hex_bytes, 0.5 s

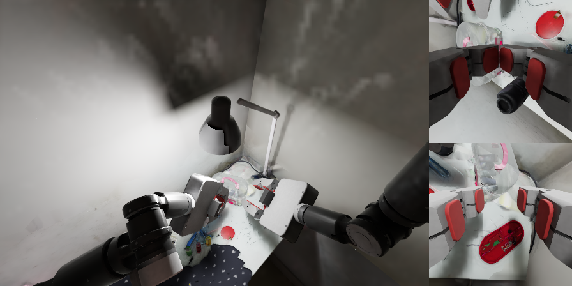R 142 653 375, -27 74 61, 54 -41 73, 60. L 34 658 348, 36 81 46, -42 58 -70, 7. Base. Camera 757, 1 72 69, 100 -1 0

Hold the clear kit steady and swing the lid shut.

78785971580E80380B704800800800800800800F17800800800
